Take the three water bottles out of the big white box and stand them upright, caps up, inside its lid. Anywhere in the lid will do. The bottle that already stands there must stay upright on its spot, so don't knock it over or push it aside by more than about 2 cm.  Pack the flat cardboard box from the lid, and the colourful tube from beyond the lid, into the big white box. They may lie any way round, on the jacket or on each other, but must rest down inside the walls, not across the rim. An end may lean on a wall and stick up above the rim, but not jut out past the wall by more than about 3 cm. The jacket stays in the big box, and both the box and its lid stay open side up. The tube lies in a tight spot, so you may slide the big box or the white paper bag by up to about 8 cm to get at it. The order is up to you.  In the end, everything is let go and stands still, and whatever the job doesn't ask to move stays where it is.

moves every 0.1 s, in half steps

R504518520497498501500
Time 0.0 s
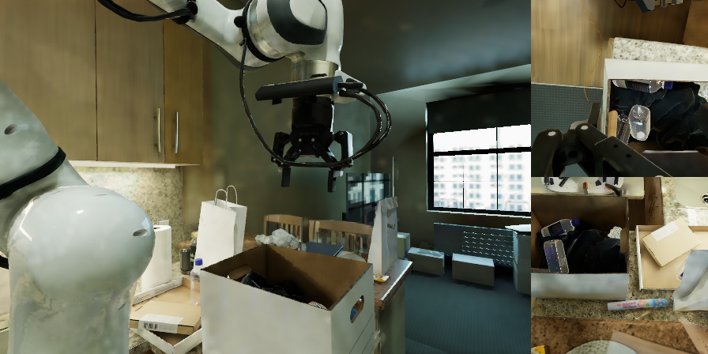C500 R518508373492600504418491556088e425439302

R510534537497496503500
R515554559495492502500
R519566574494492504500
R520572582494492504500
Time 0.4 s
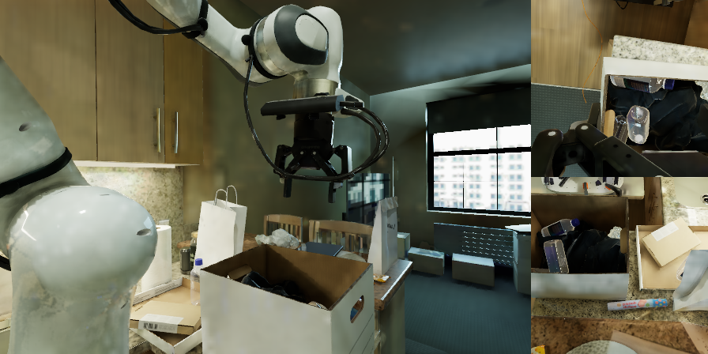C500 R520514379491600501416492554088e430437306

R515554564497494503500
R517550565497496503500
R518548567497496503500
R521550575497494503500
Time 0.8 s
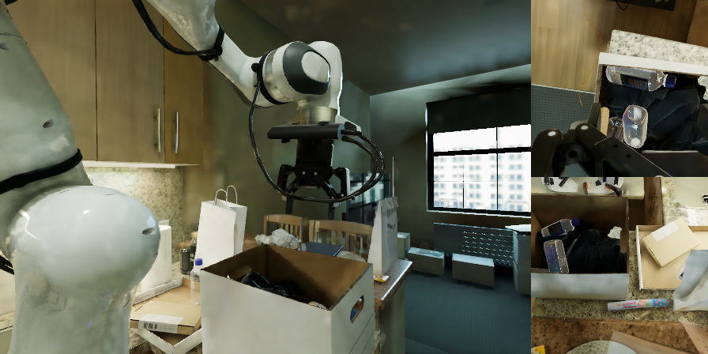C500 R522523387490599498414492551088e437434314

R520542568497496503500
R521546571497496503500
R524550574497496503500
R523556581495496502500
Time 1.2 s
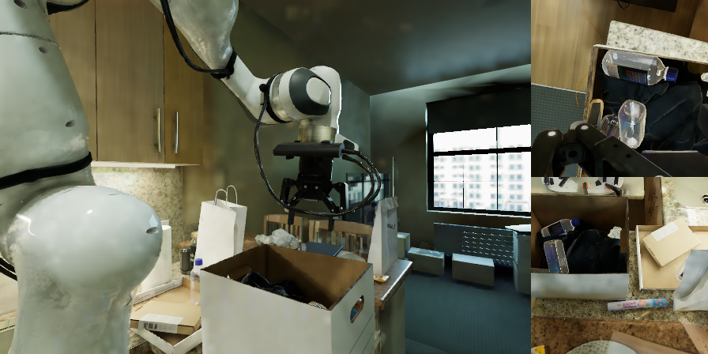C500 R524531396489599495413492548088e444432322

R520546568497496503500
R521550571497496503500
R524552574497496503500
R525556581497496503500
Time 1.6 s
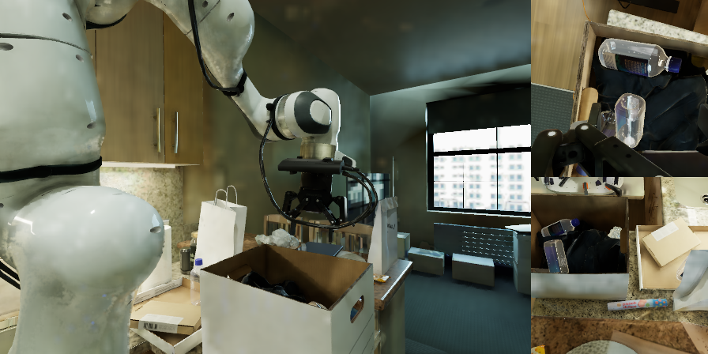C500 R526539405488599492412493546088e451433332

R521548571
R524552572497496503500
R526556573497496503500
R531560578
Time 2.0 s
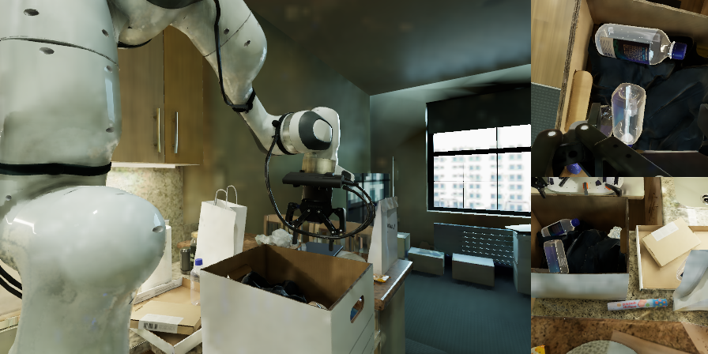C500 R528547414487599489411493544088e457434343

R527552567497498503500
R529556566
R533560568497498503500
R536568571
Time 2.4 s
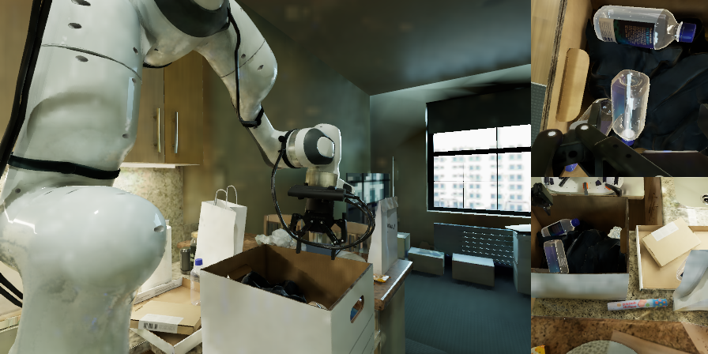C500 R531554420486598487410493544088e462438352

R531558562
R529566557499498502500
R527574552
R528580550501498503500
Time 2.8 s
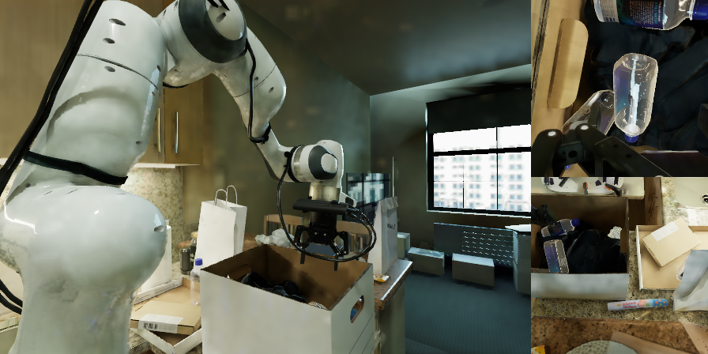C500 R535565428486598485410494544088e468443362

R522570543
R516566532
R512558523
R508550517
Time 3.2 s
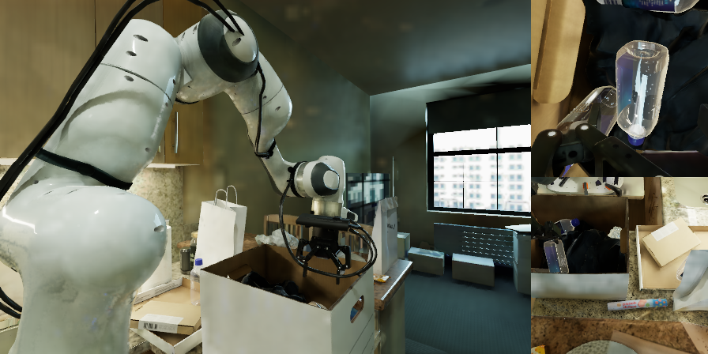C500 R537575431486598484410494544088e472448368

R505542513
R503536512503498503500
R501530512
R503526512
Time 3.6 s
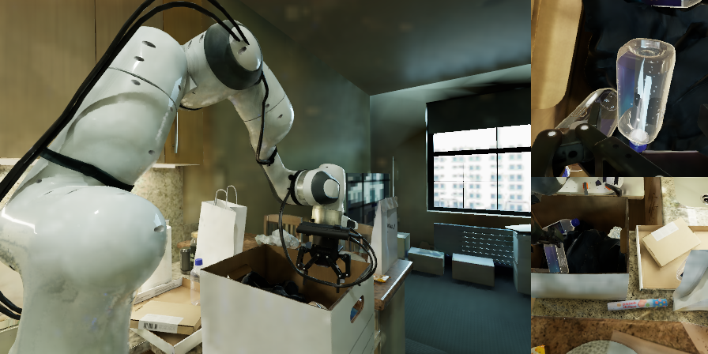C500 R537580431485598484410494544088e474451371

R503524512
R504522511
R502522510
R502518510
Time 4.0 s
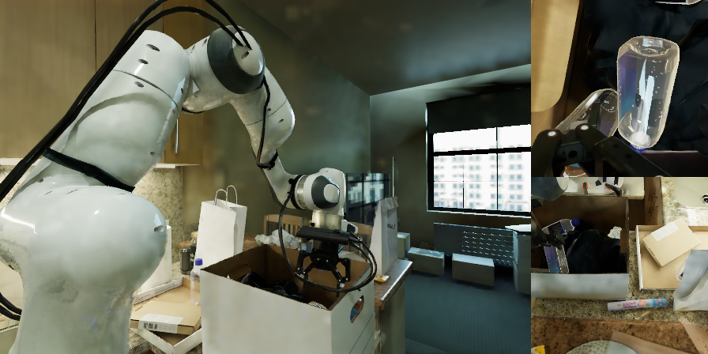C500 R537583431485598484410494544088e475452372

R502514510
R502508510
R502506510
R502504510
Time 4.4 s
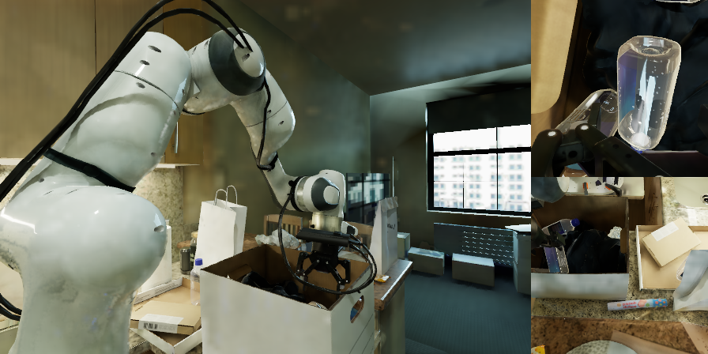C500 R537584431485598484410494543088e475452372

R502504510
R504502506
R503502503
hold
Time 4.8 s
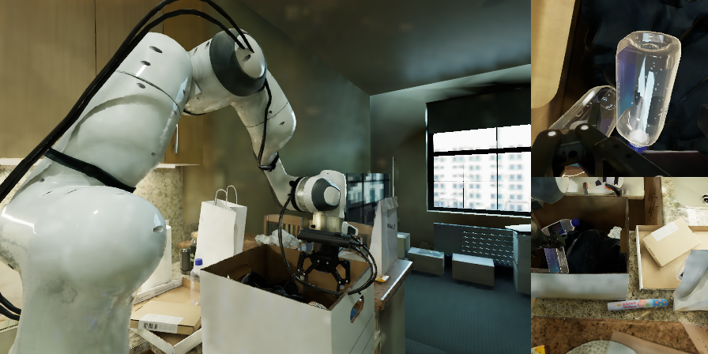C500 R537584432484598485410492543088e475453372

hold
hold
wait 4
R495522496
R490542493
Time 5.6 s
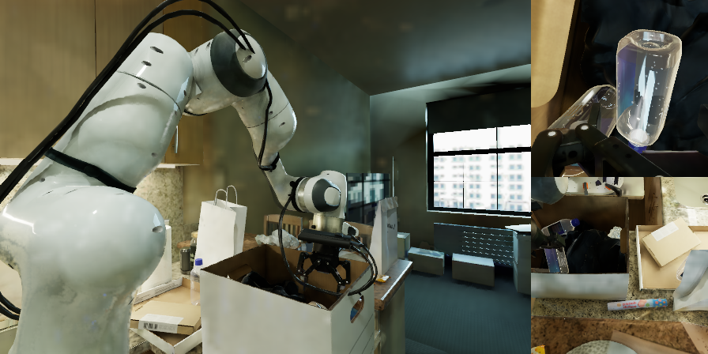C500 R537585433484598486410492543088e476453373

R486550492
R485554489
R486546487
R488536488
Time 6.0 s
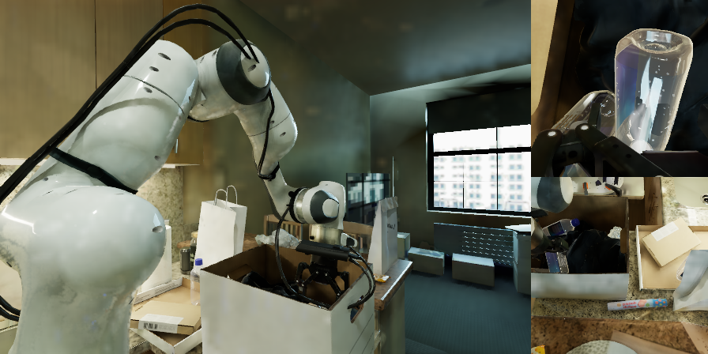C500 R536593432484598485410492543088e477456375

R490528489
R490522489
R491520491
R491516491
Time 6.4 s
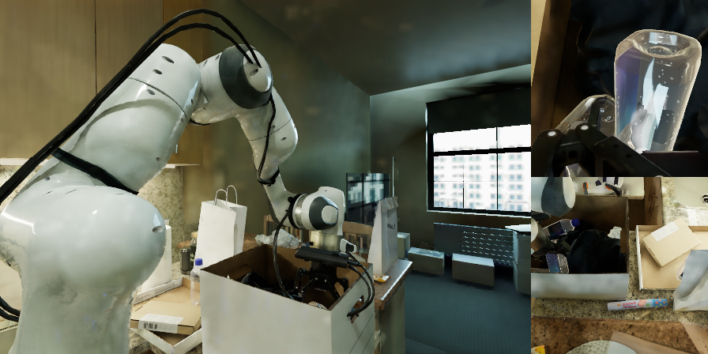C500 R535596431484598485410492543088e478457376

R493514492
R493512490
R493510490
R493506490
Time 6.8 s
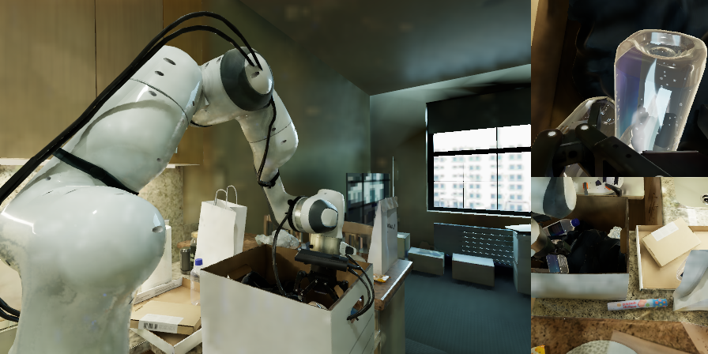C500 R535598431484598485410492543088e478458377

R493504492
R493502492
R493502492
R494502493
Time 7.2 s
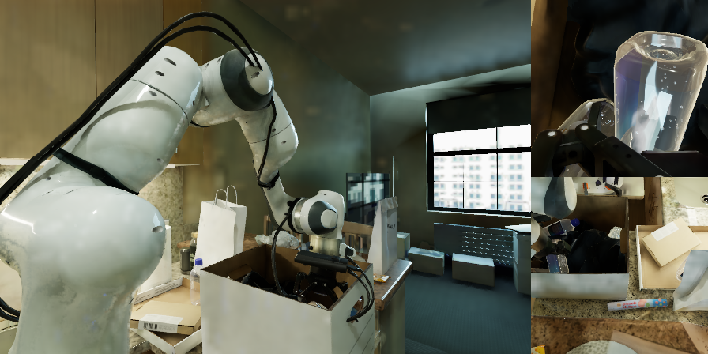C500 R535599431484598485410492543088e478458377

R495500496500498500460
R497498497500498500460
R496496498500500500460
R498496499500500500460
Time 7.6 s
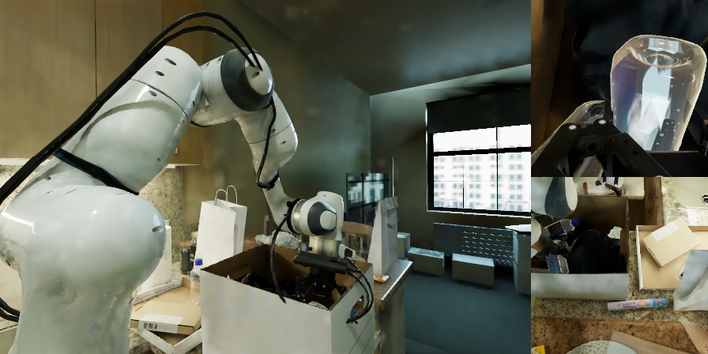C500 R534599431484598485410492542066e478458377

R501496498498500499460
R501496498498500499460
R501496498498500499460
R501496498498500499460
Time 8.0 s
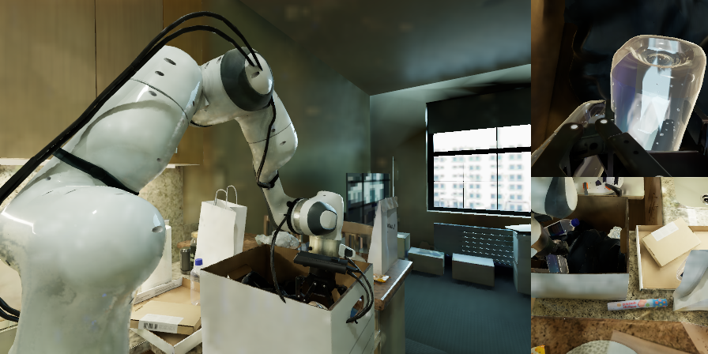C500 R534599431484598485410492542065e478457376

R499496497
R500498496
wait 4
R492470488503500499490
R485440480505500498490
R476404471519500493490
R470376464530500487490
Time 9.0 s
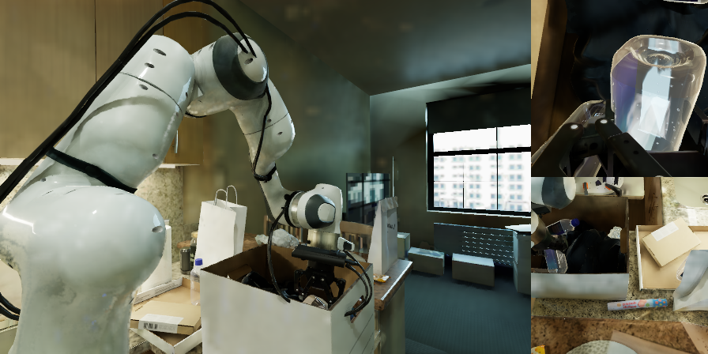C500 R533592429486598489410492542065e475452371

R460366467541500481490
R447366472548502480490
R429400497544504480490
R417434519535506481490
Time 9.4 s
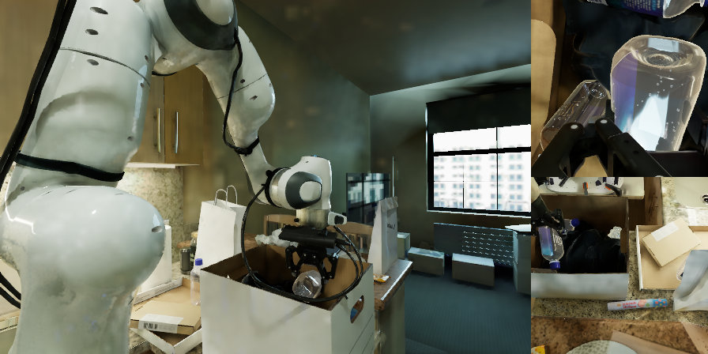C500 R527574427496600508409493542065e463439355

R409462540528506482490
R430482539518508489490
R435492547515510491490
R440496554513512491490
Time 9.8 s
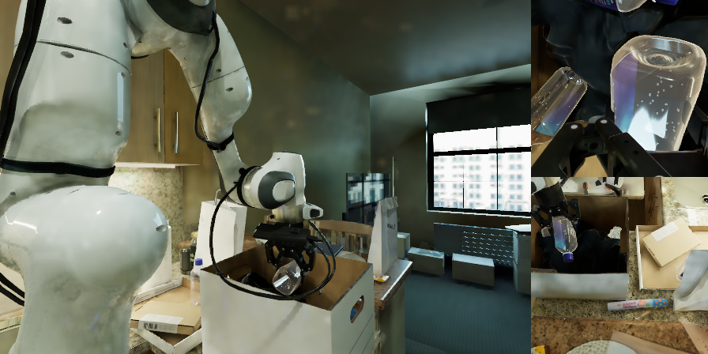C500 R516571431502599516409495542065e457436349

R437498566514514489490
R448498556511512490490
R449508558511512490490
R454516558509512489490
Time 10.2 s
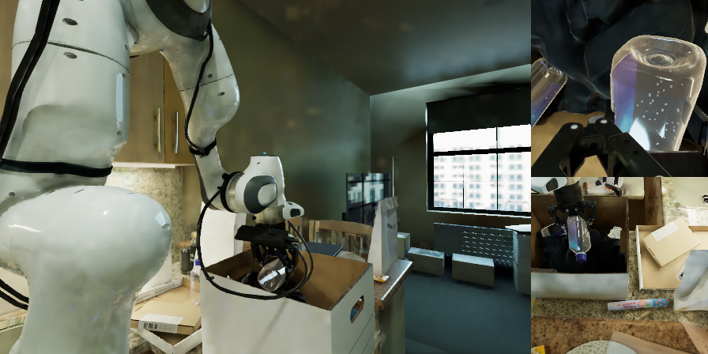C500 R507571440509597521412498547065e455436350

R456524559509512489490
R463526553508510493490
R477536547506508496490
R493540539505506498490
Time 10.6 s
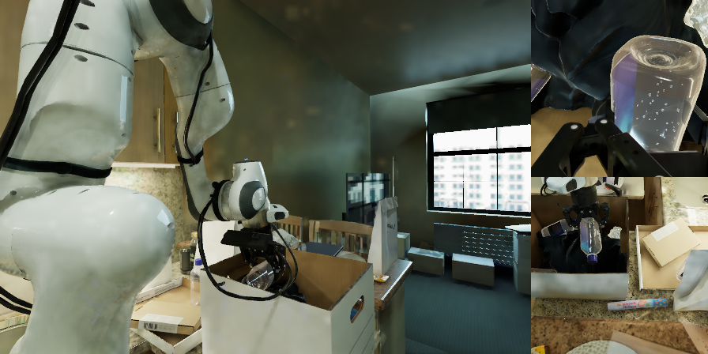C500 R500574445514596523413500549065e455437353

R504542535505504498490
R509540533
R510534531
R509530533
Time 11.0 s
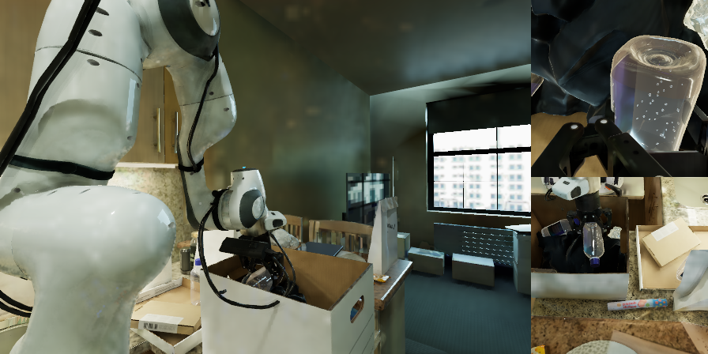C500 R499579446514596524413500549065e456438358

R509526533
R509524533
R509524533
R511520529
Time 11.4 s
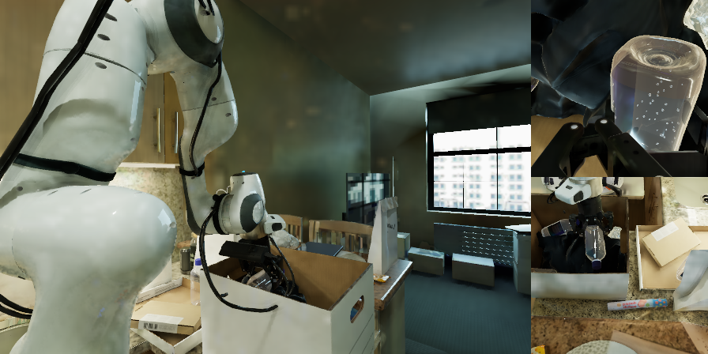C500 R498582448514596524413500549065e457440360

R512516527
R513512525
R513508524
R512508523
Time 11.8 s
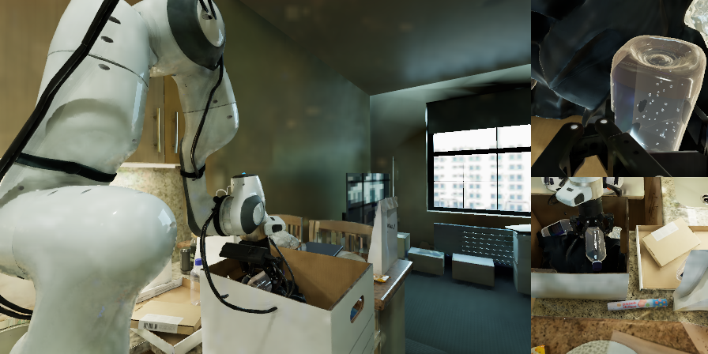C500 R499583448514596525413500550065e457440362

R512506521
R509508519
R507506514
R503506508
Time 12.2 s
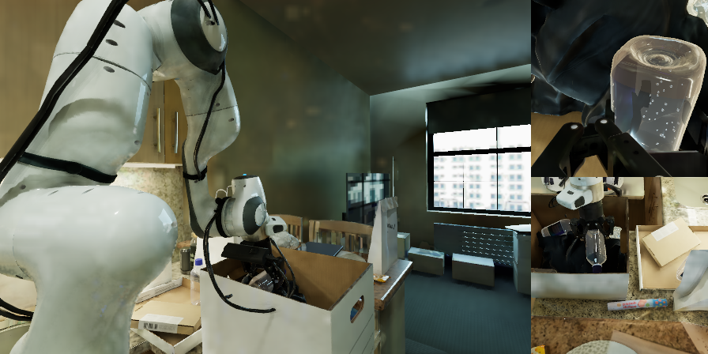C500 R500583451515596525414500551065e458441364

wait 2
R498500495
R498500495
R498500495
R498500495
R498500495
R498500495
R498500495
R498500495
R498500495
R498500495
R498500495
R498500495
R498500495
R498500495
R500500496
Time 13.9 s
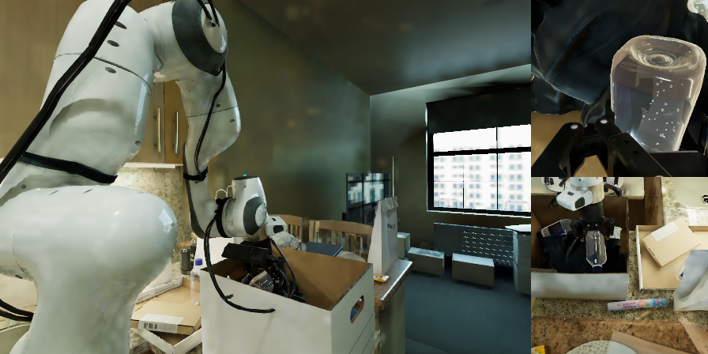C500 R500584451515596525414500551065e458442364

R499500497500500500519
R501500503500500500519
R501500503500500500519
R502496505500500500513
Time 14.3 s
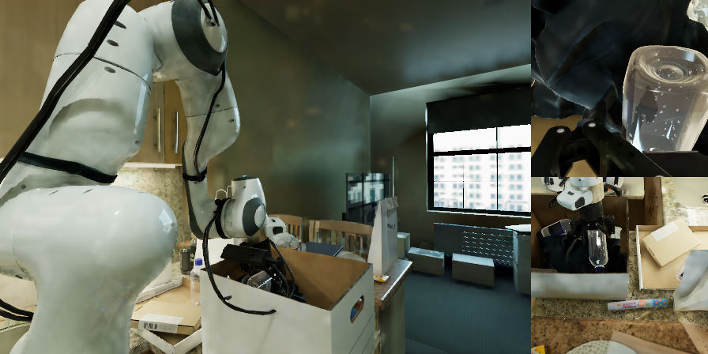C500 R499584450514596525414500551082e458441364

R506492511489500506500
R507492514476500515500
R509488519464500521500
R511484529460498526500
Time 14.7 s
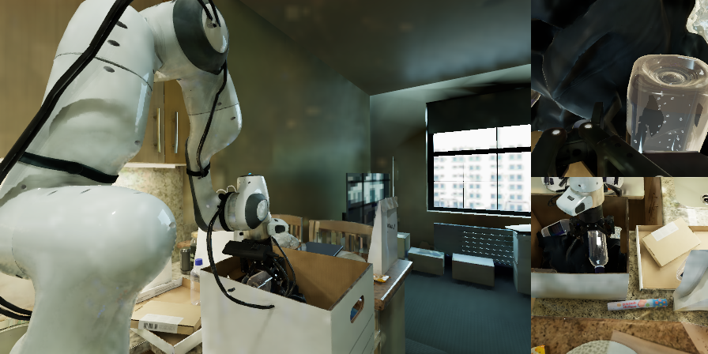C500 R499585448509599512415502552084e459442364

R509484533459498528500
R506492536457498531500
R505500537459498532500
R504504539458498534500
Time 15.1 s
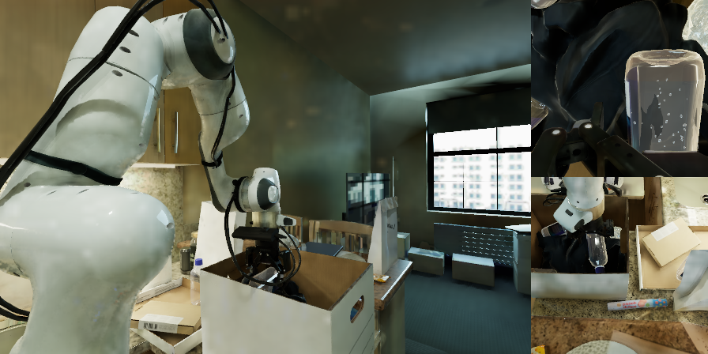C500 R500582447500600492415504552084e461444367

R502506540458498536500
R501506542459498537500
R499504546459498537500
R496504547460498539500
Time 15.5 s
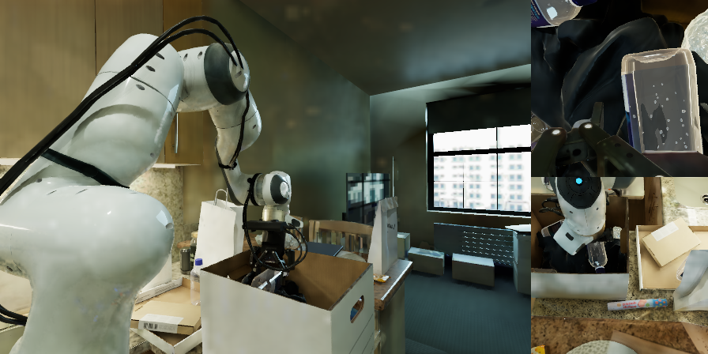C500 R502582447486593466415506552084e467454379

R496504547460498539500
R496504549460500539500
R495506546474500532500
R493510545488500526500
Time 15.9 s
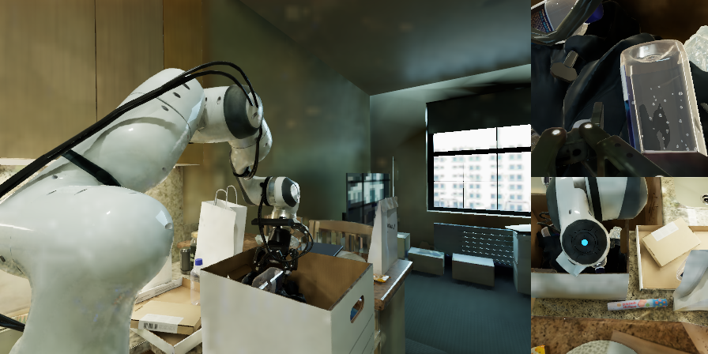C500 R503582448476582448414507551084e472467389

R491508540498500519500
R487500534502500516500
R484494530504500515500
R483492528504500515500
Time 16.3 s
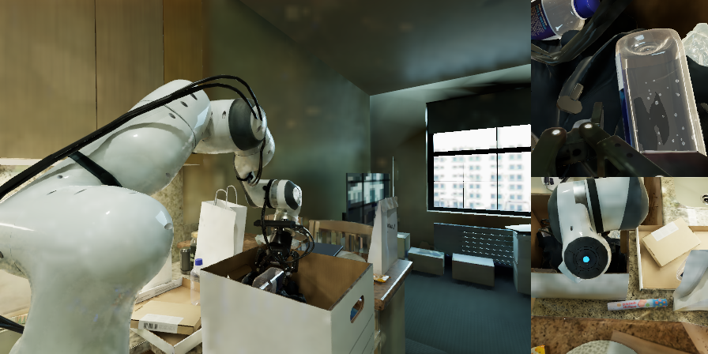C500 R502583450473580447414505551084e474472392

R487494523506500511500
R494498517503500508500
R499500508
hold
